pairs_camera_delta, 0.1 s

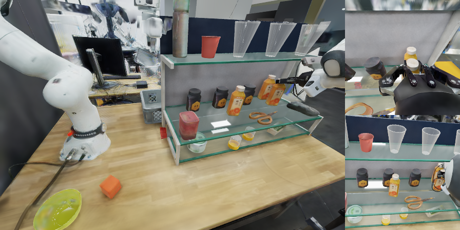R 642 -199 791, -21 -18 96, 98 -10 19, 41. Camera 537, 3 -84 -55

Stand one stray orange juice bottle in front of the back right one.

position x=+5 y=-3 z=+7 rotation rx=+0.7 ry=+0.3 rz=+1.0 grip=-40
